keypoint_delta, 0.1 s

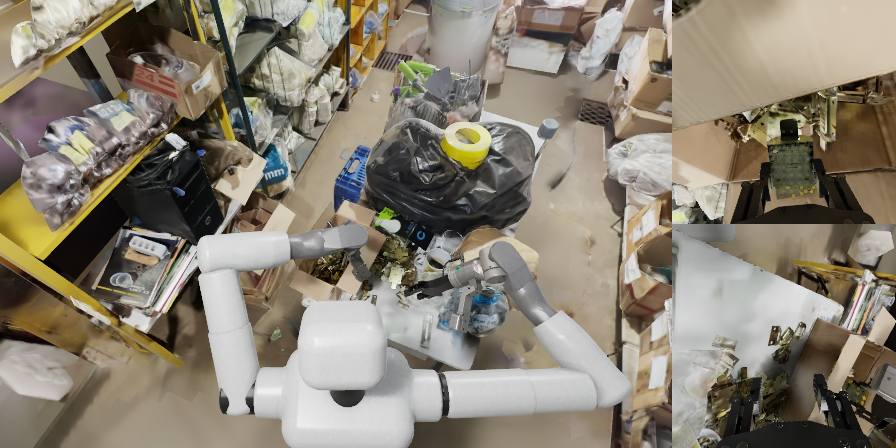R 211 1034 451, -64 77 4, -77 -64 -9, 48. L -30 1050 629, -19 88 43, -78 13 -62, 40. Camera 1185, -1 83 56, 100 1 0

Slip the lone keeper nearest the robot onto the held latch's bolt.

R500500500 L498512502531494524470504475
